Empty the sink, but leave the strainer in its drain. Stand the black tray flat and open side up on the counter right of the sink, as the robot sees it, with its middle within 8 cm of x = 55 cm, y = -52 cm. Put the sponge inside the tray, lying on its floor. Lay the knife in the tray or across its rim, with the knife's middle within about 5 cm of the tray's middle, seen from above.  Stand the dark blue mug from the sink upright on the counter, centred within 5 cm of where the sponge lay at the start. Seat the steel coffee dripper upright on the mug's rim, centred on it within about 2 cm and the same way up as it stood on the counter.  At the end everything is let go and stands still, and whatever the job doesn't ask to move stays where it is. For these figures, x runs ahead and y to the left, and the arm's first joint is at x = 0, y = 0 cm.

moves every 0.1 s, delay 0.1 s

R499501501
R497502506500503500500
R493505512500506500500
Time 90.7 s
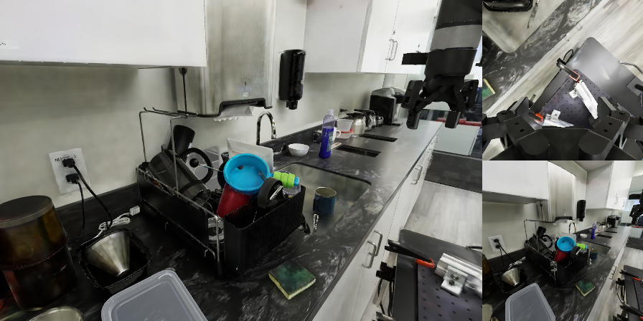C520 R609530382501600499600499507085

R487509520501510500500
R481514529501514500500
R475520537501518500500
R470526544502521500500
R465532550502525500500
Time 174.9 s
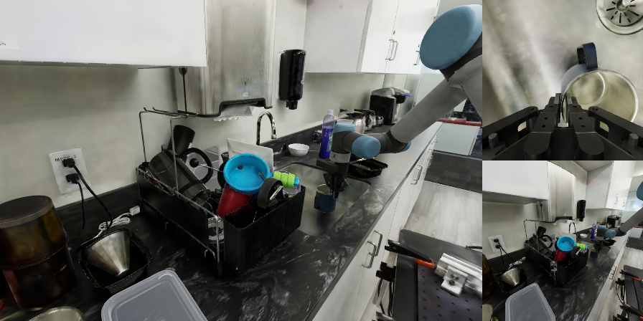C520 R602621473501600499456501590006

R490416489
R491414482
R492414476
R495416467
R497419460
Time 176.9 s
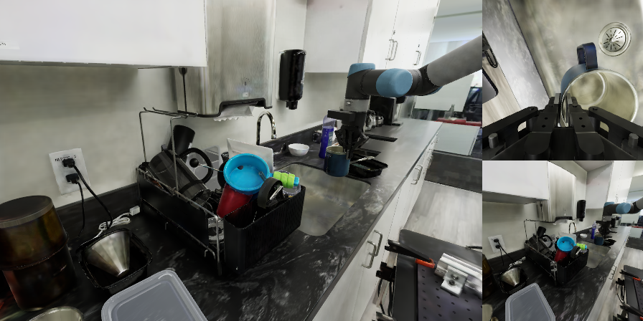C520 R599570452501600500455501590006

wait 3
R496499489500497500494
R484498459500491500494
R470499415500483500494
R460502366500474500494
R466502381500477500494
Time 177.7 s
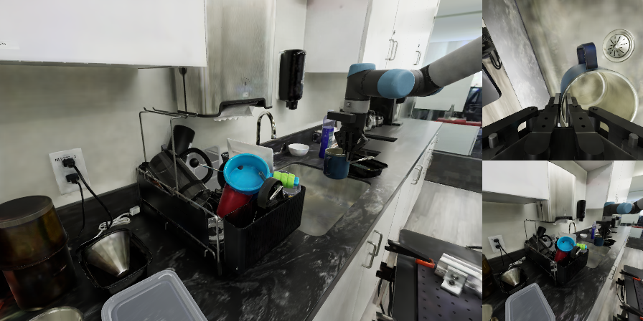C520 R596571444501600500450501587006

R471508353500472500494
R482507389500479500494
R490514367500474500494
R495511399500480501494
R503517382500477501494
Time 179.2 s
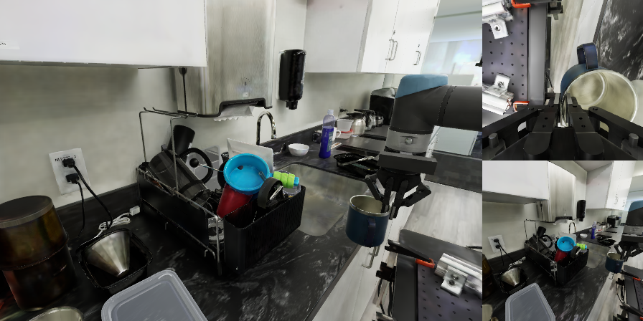C520 R590579371500600500414501552006

hold
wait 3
R490500499500498500494
R464499493500493500494
R429500481500486500494
R393503463500480500494
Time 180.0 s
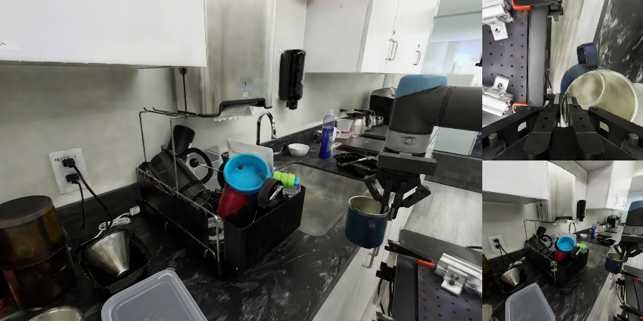C520 R587578370500600500413501550006

R370510443500475500494
R393510449500480500494
R398515439500481500494
R420515445500485500494
R444512459500489500494
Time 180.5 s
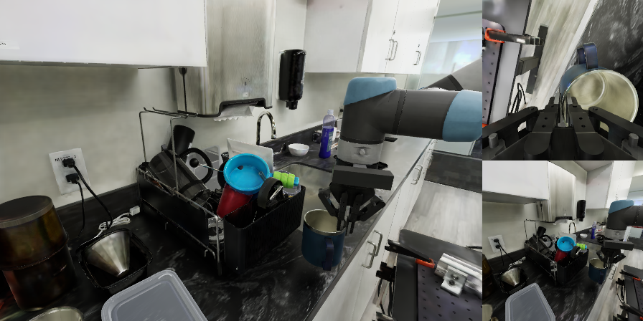C520 R556580356501600500405501530006

R464509473500493501494
R480506485500496501494
R489503493
R494502497
R496501499
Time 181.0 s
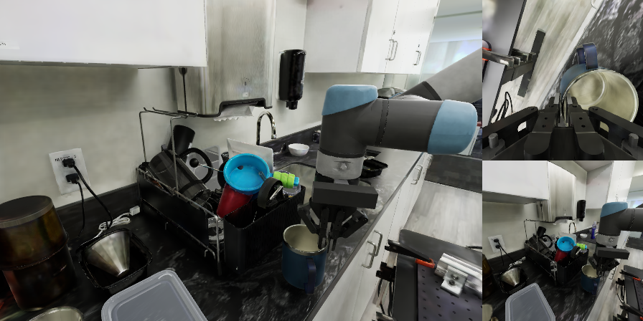C520 R545583348500600500403500523006

R498501500
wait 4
R500502501
R500504501
R500506500
R501508500
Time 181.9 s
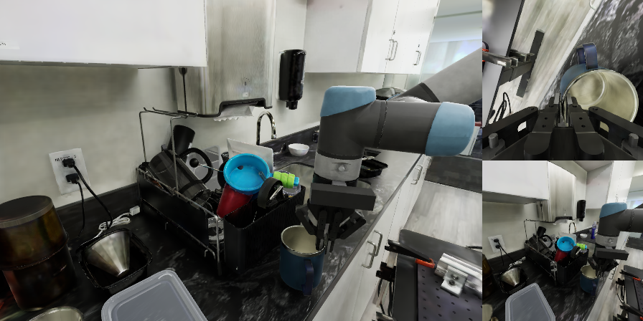C520 R544583348500600500403500523006

R501509500
R502509500
R502508500
R502507500
R502507500
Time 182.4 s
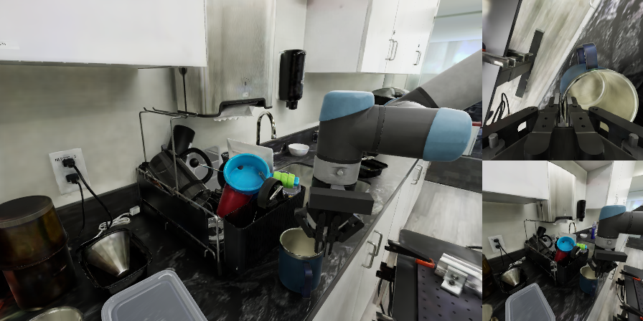C520 R544585348499600500403499523006

R502506500
R502506500
R503506499
R503506499
R503506499
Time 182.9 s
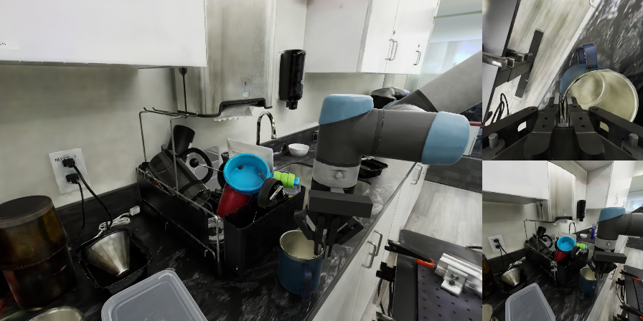C520 R544587348499600500403499523006

R502506500
R502506500
R502506500
R502506500
R503506499
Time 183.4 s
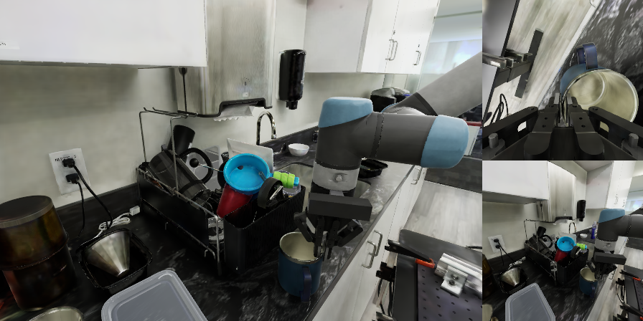C520 R544588348499600500403499523006

R503506499
R503505499
R502504500
R502503500
R502502500
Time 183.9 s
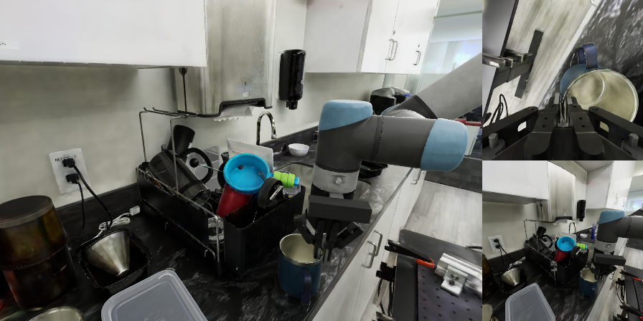C520 R544589348499600500403499523006

R502502500
R502501500
R502501500
R502501500
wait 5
R500500500500500500530
R500499500500500500530
R500499500500500500530
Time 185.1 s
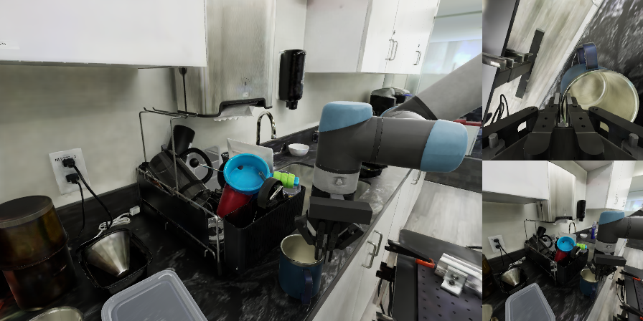C520 R544590348500600500403500523006

R500499500500500500530
R500484499501500500521
R499469499501500500506
R497449493
R494433488
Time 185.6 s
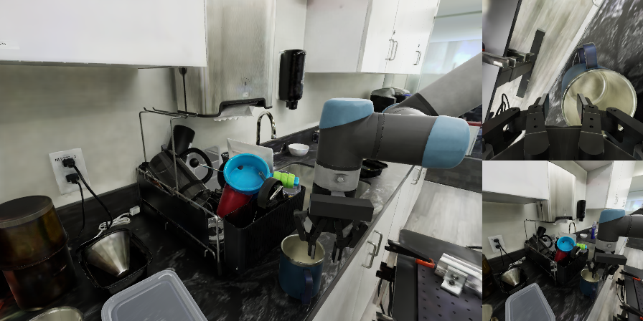C520 R545587348500600500403500523036

R491422482
R490415477
R491433481
R494452486
R496472491
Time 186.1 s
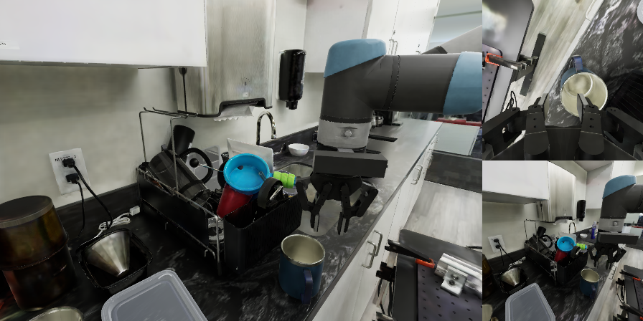C520 R543565343501600500403501523036

R497484495
R498491497
R498495498
R498496499
R498498500
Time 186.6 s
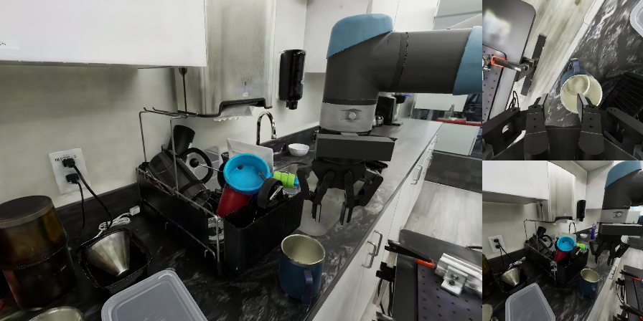C520 R542561342500600500403500523036

hold
hold
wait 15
R496499500
R484498500
R466495500500498501500
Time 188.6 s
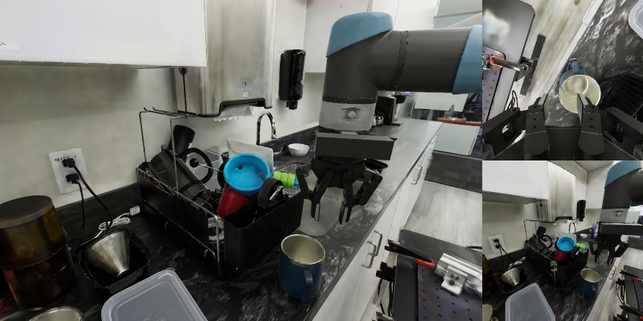C520 R542561342500600500403500523036

R443493499500496502500
R420492497500494503500
R400494493501492504500
R383498488501491505500
R370505481501489506500
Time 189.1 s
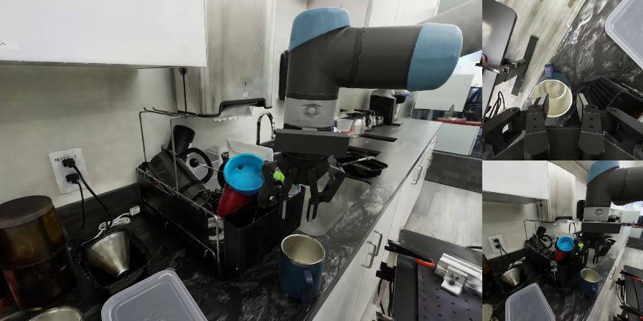C520 R524560342498600500402498519036

R398506482500492505500
R394512475500491505500
R391519467500491505500
R383527458500489505500
R408523464500491504500
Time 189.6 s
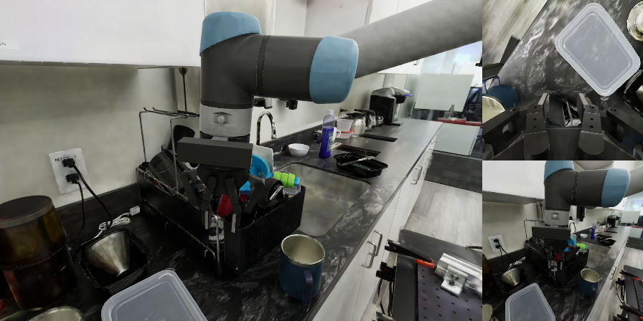C520 R490562337493600501401493510036

R409530458500491504500
R414535453500491504500
R415540447500491505500
R420543444500491505500
R431541446500492505500
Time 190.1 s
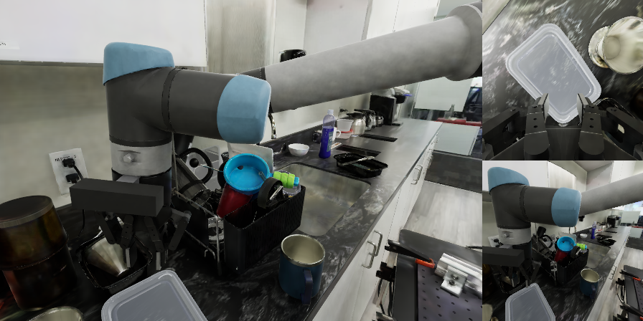C520 R461572324489599500401489500036

R445536452500493504500
R461528462500495503500
R475518474500496502500
R486510483
R493504490
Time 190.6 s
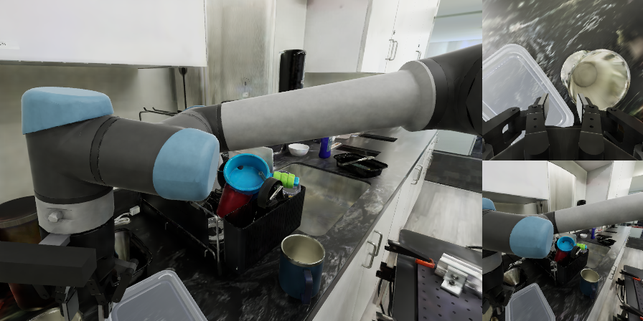C520 R446583312485599499401485494036

R496501493
R498500495
R499499496
R499499496
R500499497
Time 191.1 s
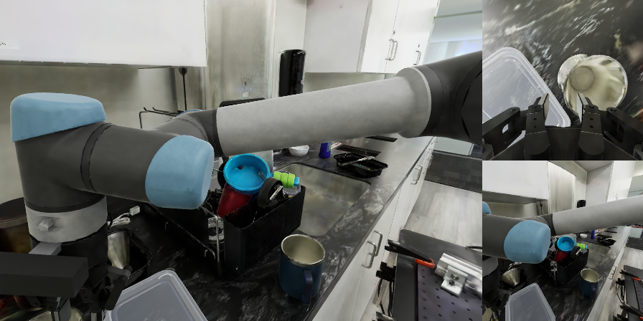C520 R445583311484599499401484493036

hold
hold
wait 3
R499505501
R498509500
R497513500
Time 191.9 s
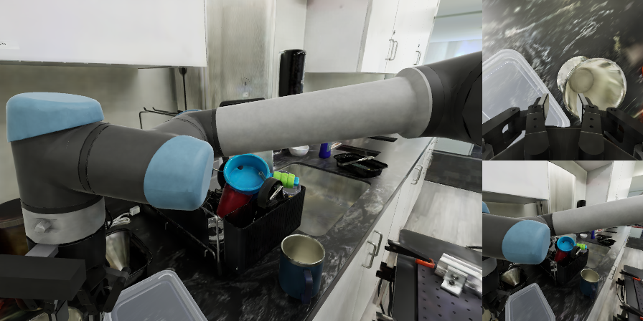C520 R444583310484599499402484492036

R496515500
R496515499
R496514499
R496513499
R496512499
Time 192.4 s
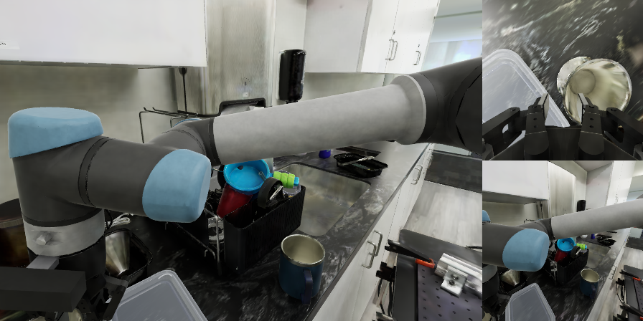C520 R444587310485599499401485492036

R496510499
R496509499
R497508500
R497508500
R497507500
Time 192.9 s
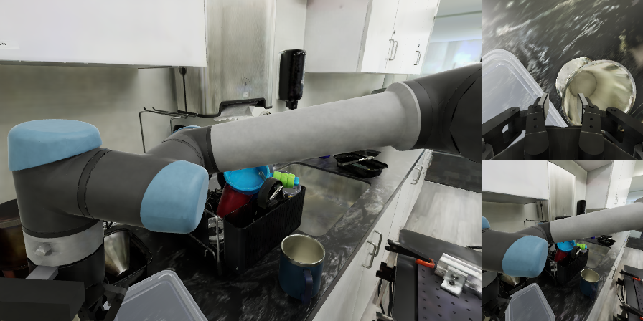C520 R443590310485599499401485492036

R497506500
R497506500
R498505499
R498505499
R498505499
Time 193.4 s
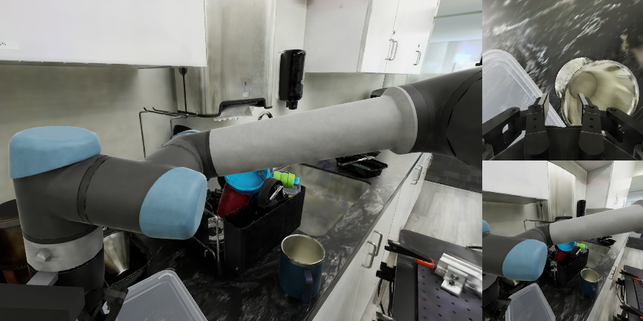C520 R442592309485599499401485492036

R498505500
R498505500
R498504500
R498504500
R498504500
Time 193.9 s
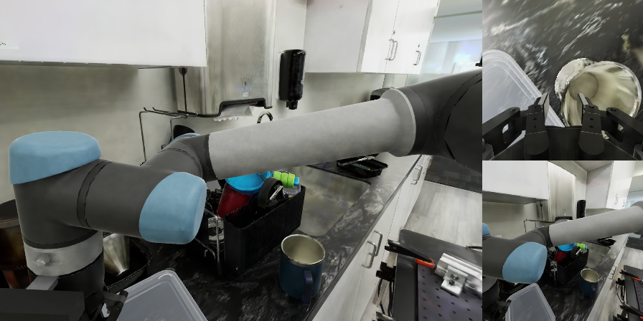C520 R442593309485599499401485492036

R498504500
R498504500
R498503500
R498502500
R498502500
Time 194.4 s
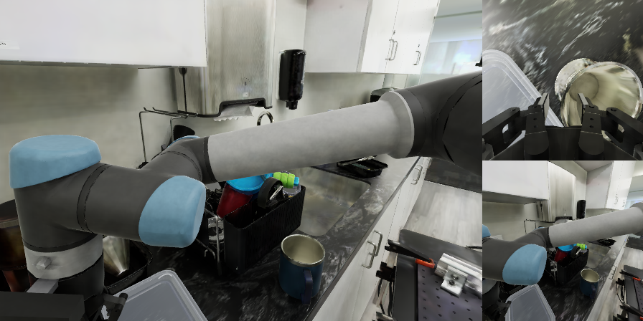C520 R442595309485599499401485492036

R498501500
hold
hold
hold
hold
hold
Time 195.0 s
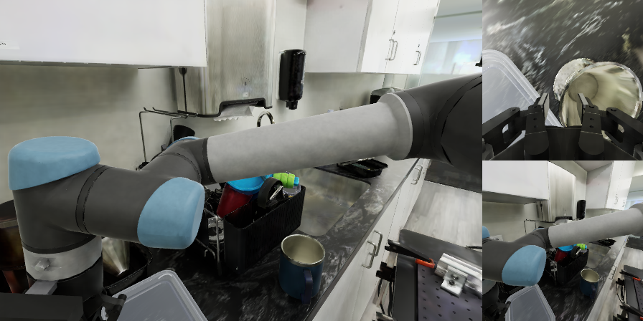C520 R441595309484599499402484493036

R500500500500500500464
R501500500500500500464
R501500500500500500464
R501499500
R501499500500500499476
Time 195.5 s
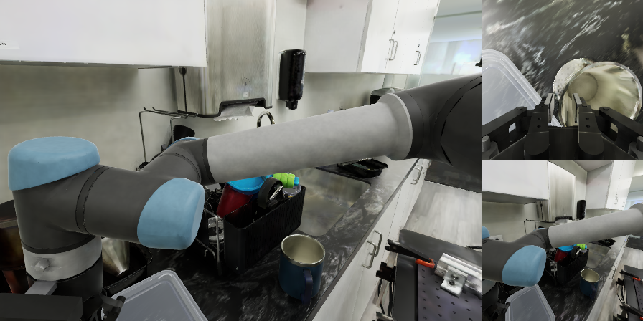C520 R441595309484599499402484493017

R501499500500500500491
R501486500500500499494
R501474500500500500494
R507460500500500500494
R513448500
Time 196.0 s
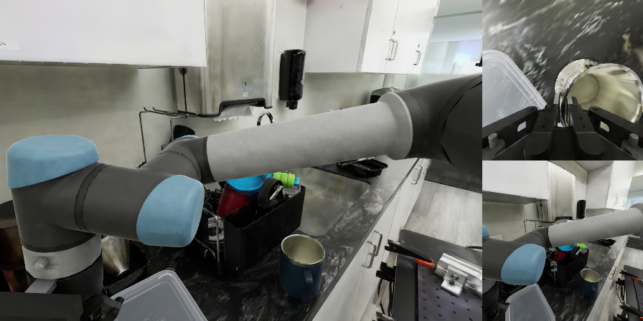C520 R442594309485599499401485493006

R524439501
R534434501
R541431502
R546430503
R548429503
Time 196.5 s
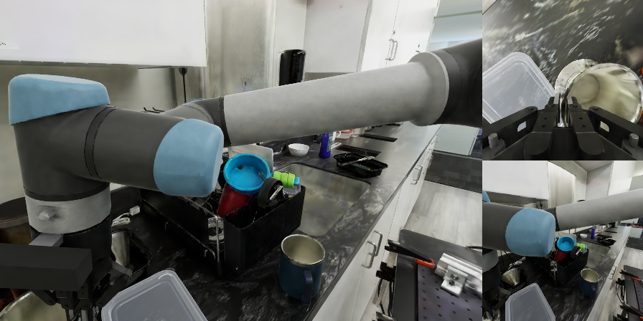C520 R449577309485599499401485492006

R549429504
R538445503
R526461503
R515476503
R508486503
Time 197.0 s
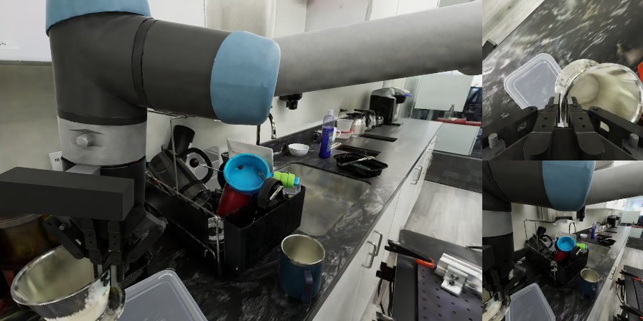C520 R461560309485599499401485492006

R504491503
R502494503
R501495502
R500497502
hold
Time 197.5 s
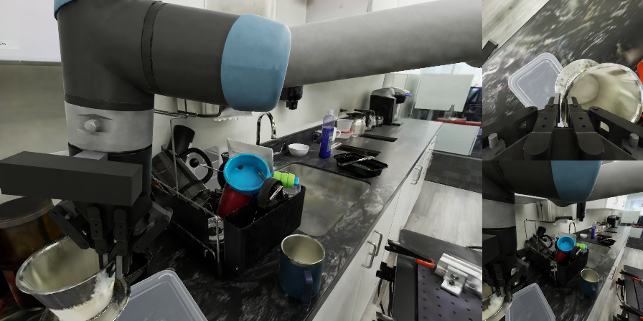C520 R463558310485599499401485493006

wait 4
R503500500
R512498502500502500494
R526496505500504500494
R544494508500507500494
R563494510500509500494
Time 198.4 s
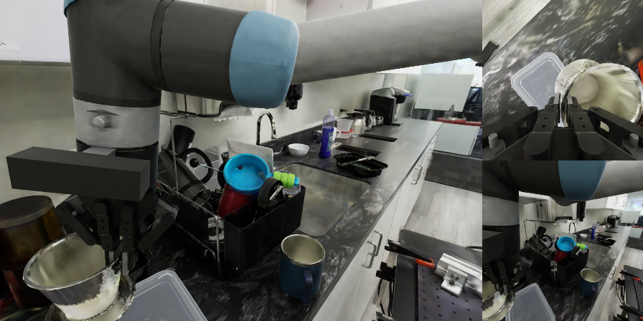C520 R466557311485599499401485494006

R582495512500511500494
R597499512500513500494
R608503511500514500494
R614509509500514500494
R614513507500514500494
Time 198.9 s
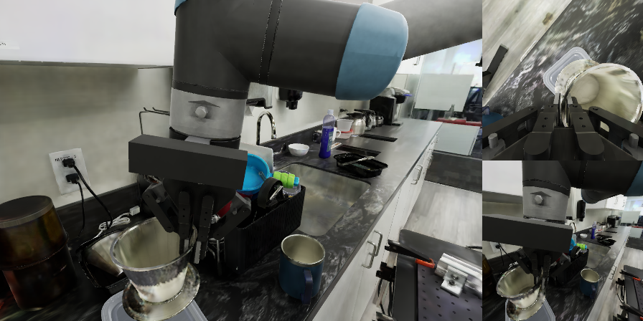C520 R493556314485599501401485507006

R608516505500512500494
R593517503501511500494
R571514502501508500494
R547511501501505500494
R528507501500503500494
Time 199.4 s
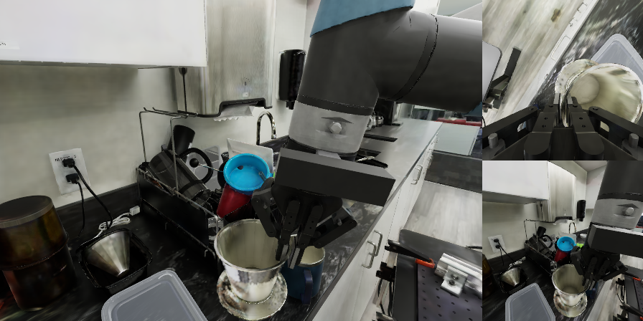C520 R519559315485599503403485517006

R515504501
R507502501
R504502500
R502501500
hold
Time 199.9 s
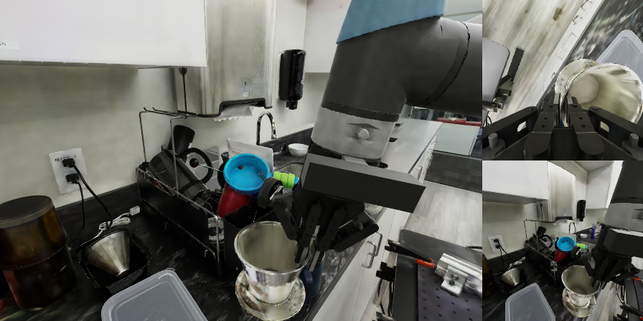C520 R524560315485599503403485519006

hold
hold
hold
R510500522500503500494
R538502568500508500494
R568506606500514500494
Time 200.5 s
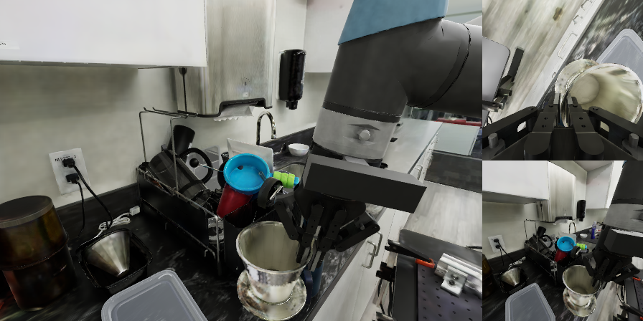C520 R525561317485599503403485520006

R563505596500512500494
R565507587500512501494
R546505556500508501494
R530504534500505500494
R516502518
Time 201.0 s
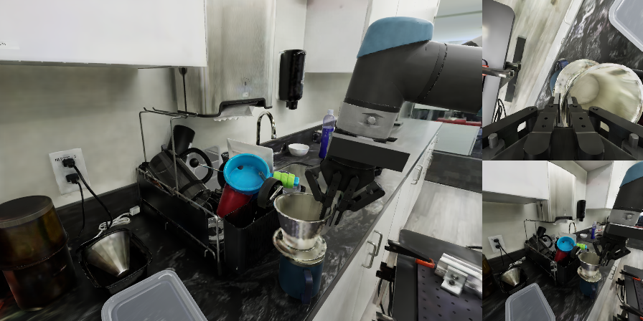C520 R542562343485599505406484531006

R508501509
R503501504
R502501502
hold
hold
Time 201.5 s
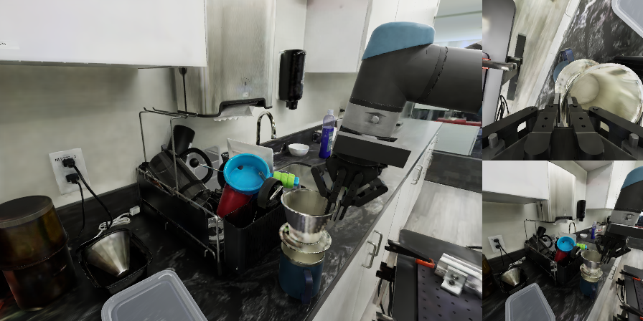C520 R545562346485599505407484533006

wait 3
R499502499
R499505499
R499505499
R499507499
R499508499
R499509499
R500509499
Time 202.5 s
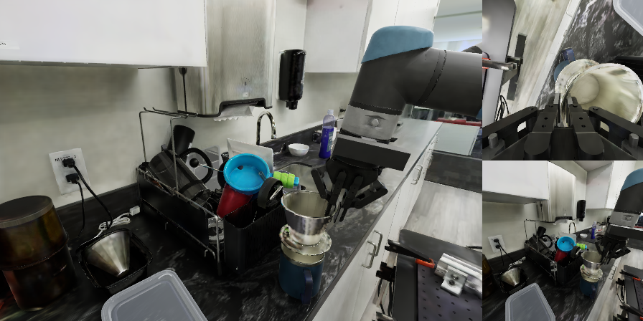C520 R546564346485599505407485533006

R500509499
R500509499
R499508499
R499508499
R499507499
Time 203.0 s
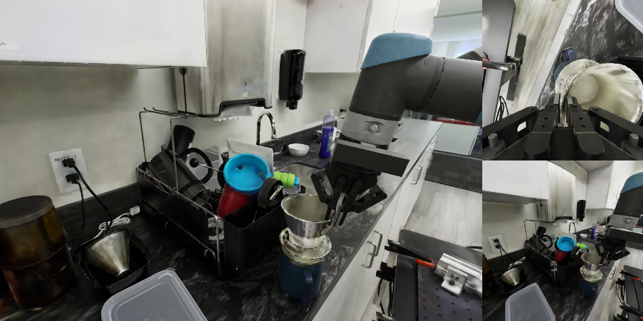C520 R546566346485599505407485533006

R499507499
R499506499
R499506499
R499506499
R499506499
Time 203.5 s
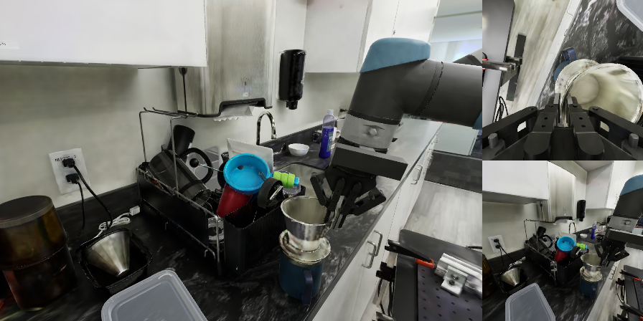C520 R546567346485599505407485533006

R500506499
R500506499
R500506499
R499506499
R499505499
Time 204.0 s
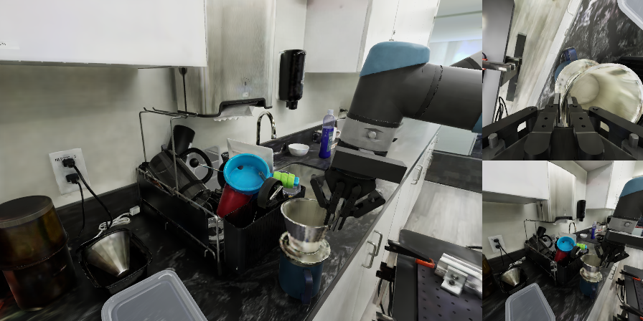C520 R546568346485599505407485533006

R499504499
R499504499
R499503499
R499503499
R500502500
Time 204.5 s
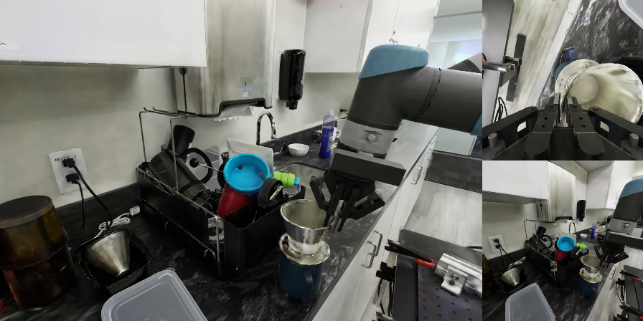C520 R546569346485599505407485533006

hold
hold
hold
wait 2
R500499500500500500530
R500499500500500500530
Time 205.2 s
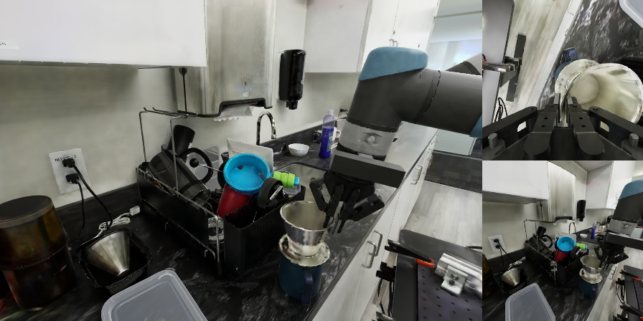C520 R546570346486599505407485533006

R500499500500500500530
R500498500500500500530
R502486499500500501520
R504474499501500501505
R510457497
